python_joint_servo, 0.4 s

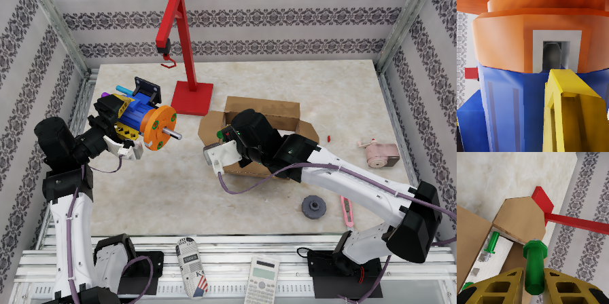R joints 55 82 73 -29 12 -76, 271 17 255, 62 50 -61, 52 32 79, 12. L joints 20 48 47 -12 53 99, 289 252 329, 79 -59 -15, -13 7 -99, 86. Camera -169 3 956, 49 2 -87, 0 -100 -2
right.servo_j([0.952, 1.427, 1.269, -0.512, 0.212, -1.322])
right.gripper.move(0.012)
left.servo_j([0.343, 0.842, 0.813, -0.201, 0.928, 1.728])
left.gripper.move(0.086)

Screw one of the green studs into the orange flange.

right.servo_j([0.990, 1.350, 1.062, 0.014, 0.150, -1.577])
right.gripper.move(0.000)
left.gripper.move(0.046)
